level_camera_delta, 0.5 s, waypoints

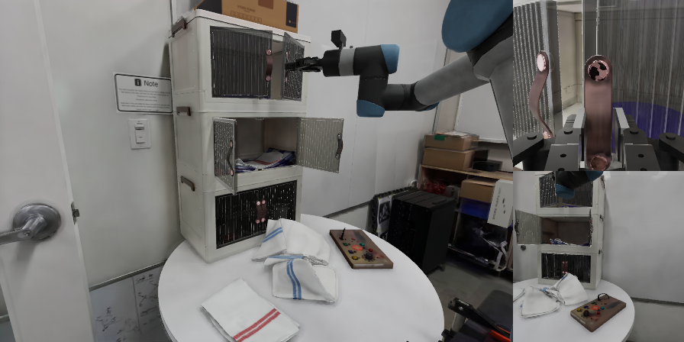R 114 -142 866, -88 0 48, 48 0 88, 18. Camera 538, 0 23 97, 100 -1 0

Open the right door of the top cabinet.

R538500492500486500482
